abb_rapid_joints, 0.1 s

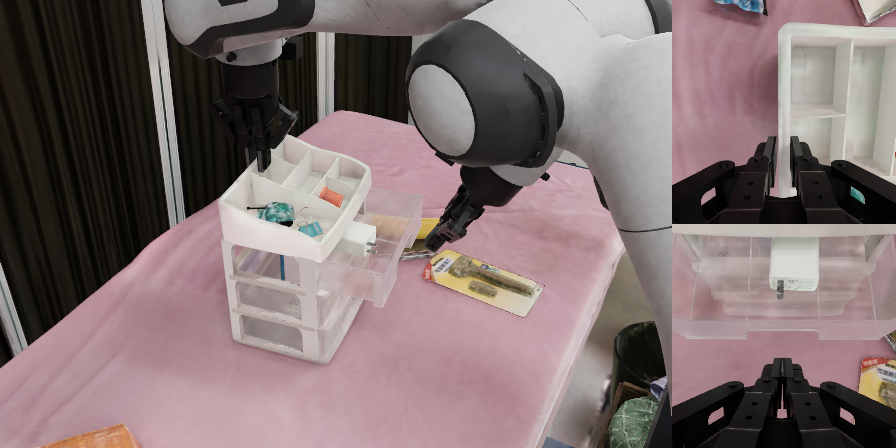R joints -4 -18 30 -169 -12 182 -16, 402 -70 183, 49 9 -87, 17 -98 0, 1. L joints -15 37 -12 -73 7 109 8, 672 -39 250, 0 0 -100, -98 -18 0, 11. Camera 114 689 760, 42 -71 -57, -87 -50 -1
T_ROB_R: MoveAbsJ [-4.3,-17.6,30.1,-168.5,-12.3,181.9,-15.8], vmax, fine, tool0;
T_ROB_R: g_MoveTo 1.4;
T_ROB_L: MoveAbsJ [-14.7,36.6,-12.0,-73.3,7.4,109.3,8.0], vmax, fine, tool0;
T_ROB_L: g_MoveTo 11.4;

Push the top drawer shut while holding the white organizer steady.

T_ROB_R: g_MoveTo 0.0;
T_ROB_L: MoveAbsJ [-14.7,36.6,-12.0,-73.3,7.4,109.2,8.0], vmax, fine, tool0;
T_ROB_L: g_MoveTo 0.1;
